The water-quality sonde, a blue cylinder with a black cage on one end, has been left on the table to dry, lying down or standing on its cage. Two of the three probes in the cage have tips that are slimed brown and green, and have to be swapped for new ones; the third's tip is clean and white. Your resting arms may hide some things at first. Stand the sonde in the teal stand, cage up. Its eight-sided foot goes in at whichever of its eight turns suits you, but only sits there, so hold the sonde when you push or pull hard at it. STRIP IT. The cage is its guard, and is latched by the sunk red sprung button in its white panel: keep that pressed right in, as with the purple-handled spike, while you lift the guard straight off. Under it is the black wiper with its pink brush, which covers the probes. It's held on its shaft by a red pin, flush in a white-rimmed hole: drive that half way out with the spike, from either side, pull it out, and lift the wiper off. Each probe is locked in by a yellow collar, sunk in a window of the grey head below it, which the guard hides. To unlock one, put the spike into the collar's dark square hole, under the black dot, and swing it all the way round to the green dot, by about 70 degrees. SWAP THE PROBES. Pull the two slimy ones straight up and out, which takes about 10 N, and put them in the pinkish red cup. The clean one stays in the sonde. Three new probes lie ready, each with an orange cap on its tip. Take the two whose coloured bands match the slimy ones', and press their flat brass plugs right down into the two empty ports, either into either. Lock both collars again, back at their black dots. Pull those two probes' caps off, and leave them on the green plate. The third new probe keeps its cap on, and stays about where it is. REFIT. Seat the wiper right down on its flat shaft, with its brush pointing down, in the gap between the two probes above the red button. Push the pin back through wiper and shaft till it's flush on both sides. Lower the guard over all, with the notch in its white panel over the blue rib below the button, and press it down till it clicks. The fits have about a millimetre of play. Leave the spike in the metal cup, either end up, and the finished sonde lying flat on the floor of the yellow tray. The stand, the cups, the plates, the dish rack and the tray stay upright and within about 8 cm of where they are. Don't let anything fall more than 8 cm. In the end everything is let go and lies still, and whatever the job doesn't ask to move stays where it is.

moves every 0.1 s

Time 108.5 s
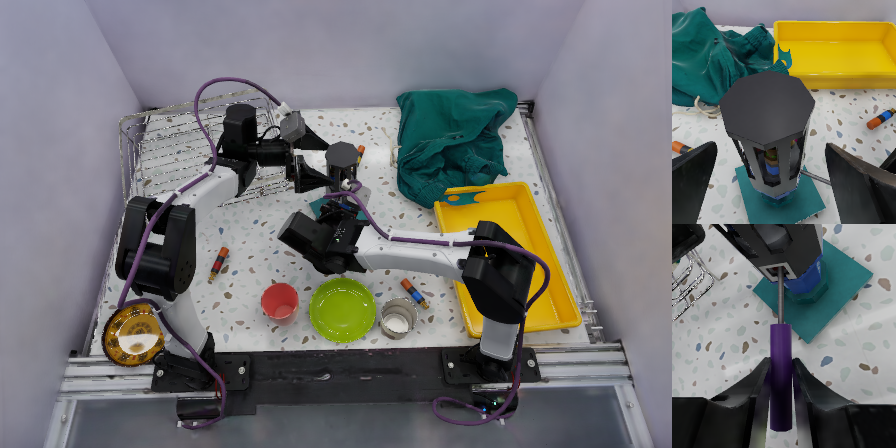C561 R496710369507554584590532472017 L498687393599512510510499401086

R503496506502502501490 L517498506
R503496506502502501490 L517497506
R503496506502502501490 L513497505
R503496506502502501490 L512498503
R503496506502502501490 L510497503
